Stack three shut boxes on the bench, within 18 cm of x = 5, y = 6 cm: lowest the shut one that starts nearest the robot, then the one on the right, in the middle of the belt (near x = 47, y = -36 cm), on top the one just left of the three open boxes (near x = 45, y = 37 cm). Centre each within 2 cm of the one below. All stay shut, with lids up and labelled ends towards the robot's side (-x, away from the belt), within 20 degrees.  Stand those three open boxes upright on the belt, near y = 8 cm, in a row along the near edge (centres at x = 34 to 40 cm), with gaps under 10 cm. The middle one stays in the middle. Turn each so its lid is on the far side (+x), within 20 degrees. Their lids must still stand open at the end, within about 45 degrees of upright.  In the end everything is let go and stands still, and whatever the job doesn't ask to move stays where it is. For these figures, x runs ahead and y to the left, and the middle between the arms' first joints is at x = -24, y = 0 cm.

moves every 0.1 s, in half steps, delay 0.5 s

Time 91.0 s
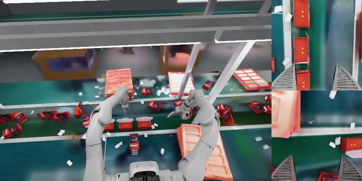C547 R592786425478597506402478500118e609676345 L471767442497599511495489599098e457655350

done
